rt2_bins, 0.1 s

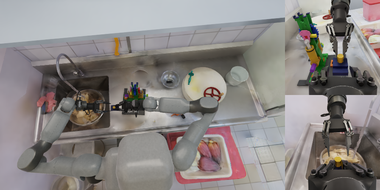R 380 157 212, 12 87 -48, 99 -7 13, 18. L 386 194 211, 1 -85 -52, -99 6 -13, 55. Camera 75 -44 1285, 34 -2 -94, -10 -100 -2

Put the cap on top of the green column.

0 128 128 128 128 128 128 255 128 124 126 128 128 128 96
